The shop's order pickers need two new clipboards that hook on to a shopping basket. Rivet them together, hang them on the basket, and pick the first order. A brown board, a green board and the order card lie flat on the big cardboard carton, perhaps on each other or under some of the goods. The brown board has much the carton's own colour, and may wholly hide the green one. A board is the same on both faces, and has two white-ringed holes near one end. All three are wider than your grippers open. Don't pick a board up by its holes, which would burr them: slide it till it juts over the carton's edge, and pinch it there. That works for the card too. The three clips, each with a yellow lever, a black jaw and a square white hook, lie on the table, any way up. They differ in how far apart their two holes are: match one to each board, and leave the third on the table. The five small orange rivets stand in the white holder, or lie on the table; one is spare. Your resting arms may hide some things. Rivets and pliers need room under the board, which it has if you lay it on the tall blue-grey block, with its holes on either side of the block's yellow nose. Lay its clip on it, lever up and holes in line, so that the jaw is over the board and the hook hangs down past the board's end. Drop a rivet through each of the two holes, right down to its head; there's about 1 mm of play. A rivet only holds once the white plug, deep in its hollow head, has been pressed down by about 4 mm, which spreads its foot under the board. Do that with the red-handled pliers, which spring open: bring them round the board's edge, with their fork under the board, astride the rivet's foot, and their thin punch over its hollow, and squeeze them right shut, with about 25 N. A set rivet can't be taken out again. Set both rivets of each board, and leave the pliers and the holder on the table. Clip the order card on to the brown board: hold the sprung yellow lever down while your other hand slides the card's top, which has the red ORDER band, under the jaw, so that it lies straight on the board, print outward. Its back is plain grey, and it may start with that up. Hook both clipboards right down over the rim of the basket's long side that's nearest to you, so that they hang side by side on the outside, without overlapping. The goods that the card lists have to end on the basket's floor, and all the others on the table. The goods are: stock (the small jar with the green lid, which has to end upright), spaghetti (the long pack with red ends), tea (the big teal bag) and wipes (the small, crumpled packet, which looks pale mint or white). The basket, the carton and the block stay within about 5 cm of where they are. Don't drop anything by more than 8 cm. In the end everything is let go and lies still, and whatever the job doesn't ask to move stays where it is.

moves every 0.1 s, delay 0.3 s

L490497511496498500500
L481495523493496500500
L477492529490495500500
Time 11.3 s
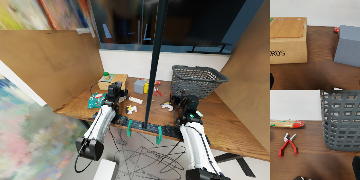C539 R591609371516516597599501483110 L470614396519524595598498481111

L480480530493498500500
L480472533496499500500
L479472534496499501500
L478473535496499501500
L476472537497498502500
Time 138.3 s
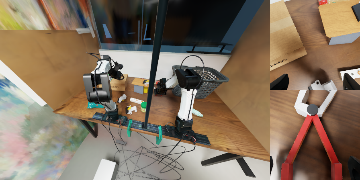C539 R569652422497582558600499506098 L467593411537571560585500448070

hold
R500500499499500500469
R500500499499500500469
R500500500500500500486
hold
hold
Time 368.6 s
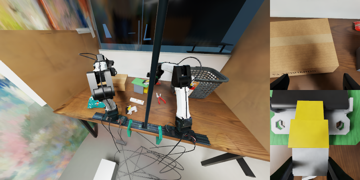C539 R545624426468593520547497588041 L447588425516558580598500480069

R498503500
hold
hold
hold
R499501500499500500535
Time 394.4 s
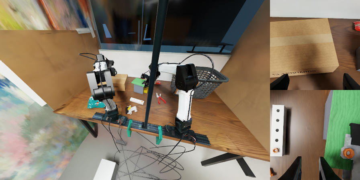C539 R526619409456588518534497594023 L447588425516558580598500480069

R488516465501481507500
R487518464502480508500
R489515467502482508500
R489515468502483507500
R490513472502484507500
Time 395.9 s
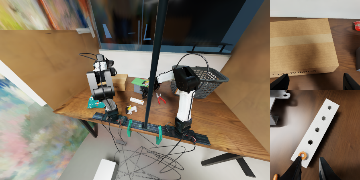C539 R520637389439580499489493599023 L447588425516558580598500480069

R499514486496498501500
R499511486496498501500
R498508487496498501500
R498508487496499501500
R499508487496499501500
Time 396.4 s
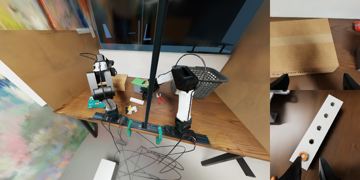C539 R520641388439579499488493599023 L447588425516558580598500480069

R499508487496499501500
R499506490496499500500
R499503494
R499501497
R500501498
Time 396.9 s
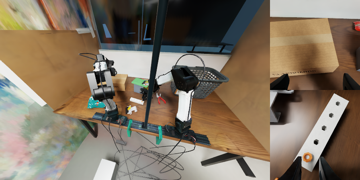C539 R520642386439579497487495599023 L447588425516558580598500480069

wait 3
R501505498
R500508498498500500500
R500510497497500500500
R499508499
R499507501499500501500
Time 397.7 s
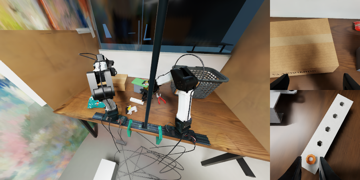C539 R519643385439579495487497599023 L447588425516558580598500480069

R498507503
R498505503
R499504503
R500504503
R501505503
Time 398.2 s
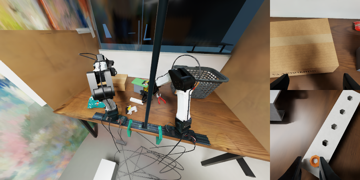C539 R519647384439579492486500599023 L447588425516558580598500480069

R501504503
R501504503
R501504503
R501504503
R502504503
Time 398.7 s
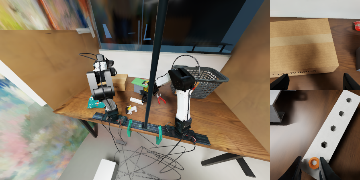C539 R519647384438578492486500599023 L447588425516558580598500480069

R502504502
R502504502
R502504502500501498487
R502504502500500498487
R503504501499501497493
R503504501
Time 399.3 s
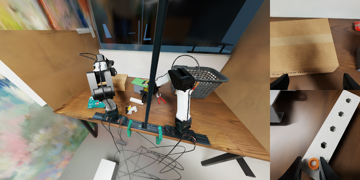C539 R518647384437577492486499599020 L447588425516558580598500480069

R503504502
R503504502
R503504502500501497500
R503504502500501497500
R503504502500501497500
R503504502500501497500
R503504502500501497500
R503504502500501497500
R503504502500501497500
R503504502500501497500
R503504502500501497500
R503504502500501497518
R503504502500501497518
R503504502500501497509
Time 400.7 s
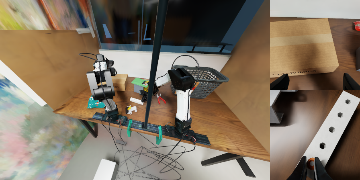C539 R518647384437577492486499599011 L447588425516558580598500480069

R501499502
R502499502
R502499502
R502494502502500499500
R501490502
R501484504504500499496
R501478504506500499500
R500478506507500500500
R498479507507500501500
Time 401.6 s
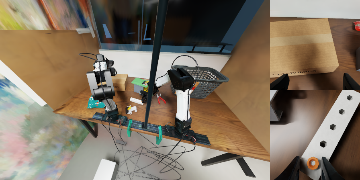C539 R519648384438578491486501599028 L447588425516558580598500480069

R497480506506500502500
R496481504505500502500
R496480504505500503500
R496480504505500503500
R497483503504500503500
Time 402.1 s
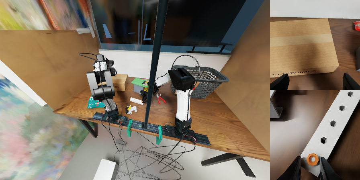C539 R520648384441580492487500599025 L447588425516558580598500480069

R498491501
R499497499
hold
hold
hold
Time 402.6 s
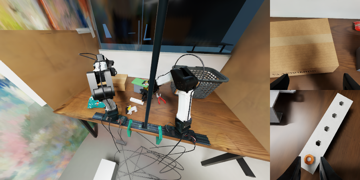C539 R519643385439579496487495599025 L447588425516558580598500480069

hold
R499503498498500500500
R500506497497500500500
R500509497496499500500
R500511497496499500500
R500514498497499499500
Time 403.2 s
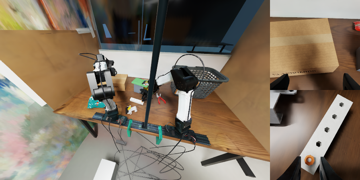C539 R519643385439579496487496599025 L447588425516558580598500480069

R500517499497500499500
R500517499497500499500
R500516500497500499500
R500515499497500499500
R500513499
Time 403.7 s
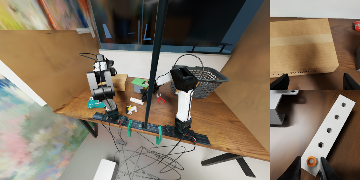C539 R519644385438578494487497599025 L447588425516558580598500480069

R500512500
R500512500
R500512500
R501509500
R500504500
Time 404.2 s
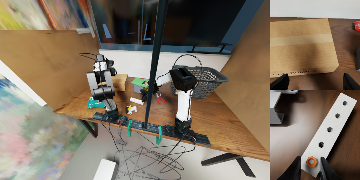C539 R519645384438578493487498599025 L447588425516558580598500480069

hold
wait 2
R500502500
R500503500499499499500
R501503499
hold
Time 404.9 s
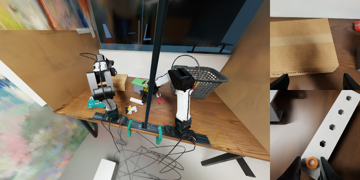C539 R519647384439579492487500599025 L447588425516558580598500480069

hold
hold
R500500501501500500486
R500499502501500500486
R501500501501500499493
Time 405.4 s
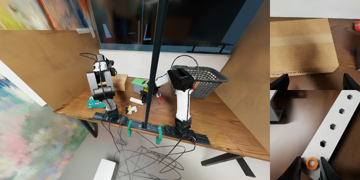C539 R519648384439579491487501599025 L447588425516558580598500480069

hold
hold
hold
R501500501501500499506
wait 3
R500492502502500500500
R500484503504500501500
R499476506506500502500
R497469508508500503500
R495461509508500504500
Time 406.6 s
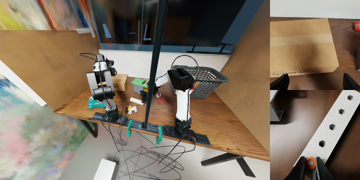C539 R519648384439579491487501599015 L447588425516558580598500480069

R494457509507500505500
R495455509506500505500
R496454507504500505500
R503449512505503505500
R510445519507505506500
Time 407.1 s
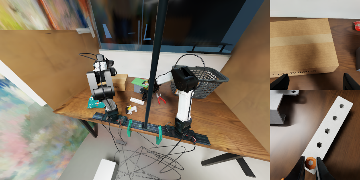C539 R519640385440580494487497599015 L447588425516558580598500480069

R521440526508509506500
R531438531506512505500
R532440537505514505500
R530443543505515505500
R523453544504514505500
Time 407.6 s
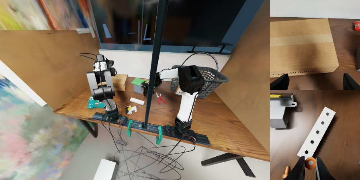C539 R523625389439580499492496600015 L447588425516558580598500480069

R518465543501514504500
R514479538498513504500
R513484538497513504500
R513483541497513504500
R512484538498512504500
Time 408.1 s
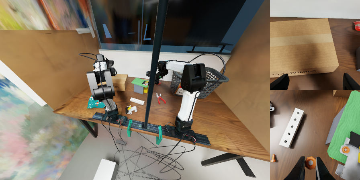C539 R533606405439578513509490599015 L447588425516558580598500480069

R511488540498513503500
R511490541497514503500
R510492544498513504500
R510495543498512504500
R509495543500511504500
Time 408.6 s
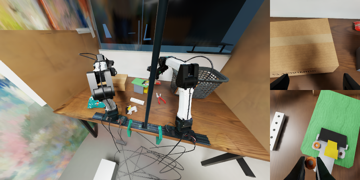C539 R536601420440578520522492597015 L447588425516558580598500480069

R507495544501510504500
R508506526494510503500
R510519509487510502500
R510517501489508502500
R508516504494506502500
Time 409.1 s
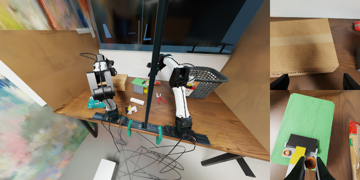C539 R537601437442577526532492594015 L447588425516558580598500480069

R507514504497505502500
R506518501496505502500
R505512499498504502500
R504501498501503503500
R503491498503503503500
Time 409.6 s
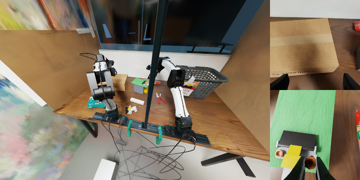C539 R538611438444580521538502593015 L447588425516558580598500480069

R502488498504503503500
R502489499503502503500
R501489501504502503500
R500489504506502503500
R501489505506502503500
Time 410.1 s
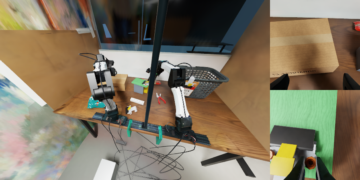C539 R538618439445581522539502592015 L447588425516558580598500480069

R502488502503502503500
R502488500502502503500
R502488499502502503500
R502488499501502503500
R502488499501502503500
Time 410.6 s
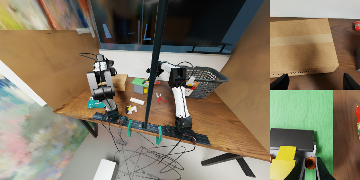C539 R538618440444579525539498592015 L447588425516558580598500480069

R502487499501502503500
R501488499501502503500
R500489499502501502500
R500492499
R500497499
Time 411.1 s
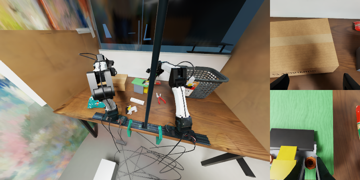C539 R538618440444579526540498591015 L447588425516558580598500480069

hold
hold
R501502501
R502501501
R502501501
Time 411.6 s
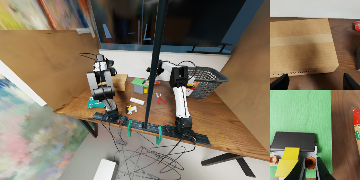C539 R538615440443577528541497591015 L447588425516558580598500480069

R501502501
hold
hold
hold
R500505500499500500500
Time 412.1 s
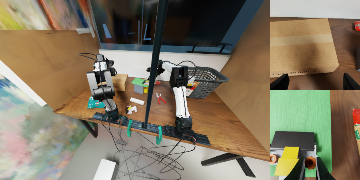C539 R538615440443577528541497591015 L447588425516558580598500480069

R499508500498500500500
R499510500
R499512500
R499514500497499500500
R499516499496499500500
R499518499495500500500
R500521499494500500500
R500521499495500500500
R500521499495500499500
R500519499495500499500
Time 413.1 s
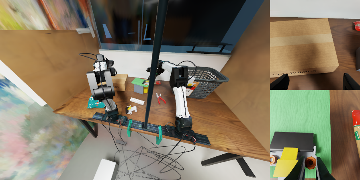C539 R538615440443577528541497591015 L447588425516558580598500480069

R500519499495500499500
R500518499495500499500
R500516499496500499500
R500514500496500500500
R500512500
